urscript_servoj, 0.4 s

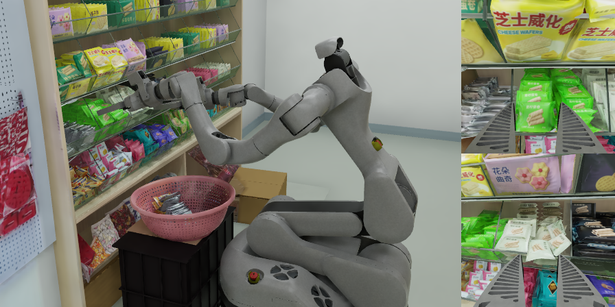R joints -31 -43 -11 -118 59 -39 -24, 740 -221 285, 97 16 -18, 16 -99 -1, 67. L joints 3 -1 18 -97 -46 68 52, 798 65 332, 93 -1 -37, -1 -100 -1, 84. Base. Camera -346 1677 858, 35 -87 -34, -93 -37 0
servoj([-0.5456, -0.7582, -0.1934, -2.0640, 1.0271, -0.6748, -0.4265]) # right
rq_move(113) # right
servoj([0.0557, -0.0235, 0.3170, -1.6906, -0.8072, 1.1824, 0.9056]) # left
rq_move(78) # left
set_base([0.000, 0.000, 0.0000])

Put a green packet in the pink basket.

servoj([-0.5219, -0.7485, -0.2136, -2.0352, 1.0131, -0.6681, -0.4165]) # right
rq_move(114) # right
servoj([0.0468, -0.0303, 0.3181, -1.6561, -0.7532, 1.1627, 0.8554]) # left
rq_move(76) # left
set_base([0.000, 0.000, 0.0005])
